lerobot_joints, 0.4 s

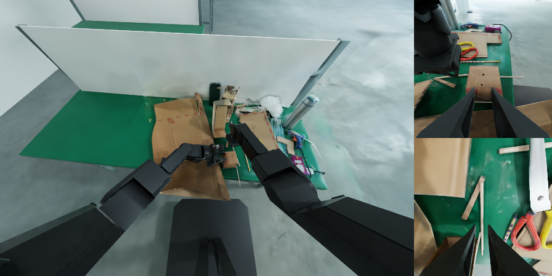R joints -25 2 22 -50 -12 -4 72, 558 -130 32, 2 0 -100, 21 -98 1, 22. L joints 19 -9 -41 59 -6 -49 2, 462 -62 83, 9 -86 -51, -100 -10 -1, 30. Torso joints 0. Base. Camera 219 26 701, 50 0 -86, 0 -100 0
{"right_j1.pos": -24.7, "right_j2.pos": 1.6, "right_j3.pos": 21.9, "right_j4.pos": -49.7, "right_j5.pos": -11.7, "right_j6.pos": -3.9, "right_j7.pos": 71.5, "right_grip.pos": 22, "left_j1.pos": 19.2, "left_j2.pos": -8.8, "left_j3.pos": -40.5, "left_j4.pos": 59.4, "left_j5.pos": -5.7, "left_j6.pos": -49.3, "left_j7.pos": 1.6, "left_grip.pos": 30, "t1.pos": 0.0, "forward.pos": 0.0, "left.pos": 0.0, "turn_left.pos": 0.0}

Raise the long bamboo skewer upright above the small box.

{"right_j1.pos": -25.2, "right_j2.pos": 1.2, "right_j3.pos": 22.0, "right_j4.pos": -46.5, "right_j5.pos": -11.7, "right_j6.pos": -3.6, "right_j7.pos": 69.1, "right_grip.pos": 23, "left_j1.pos": 19.2, "left_j2.pos": -8.8, "left_j3.pos": -40.5, "left_j4.pos": 59.4, "left_j5.pos": -5.7, "left_j6.pos": -49.3, "left_j7.pos": 1.6, "left_grip.pos": 29, "t1.pos": 0.0, "forward.pos": 0.0, "left.pos": 0.0, "turn_left.pos": 0.0}
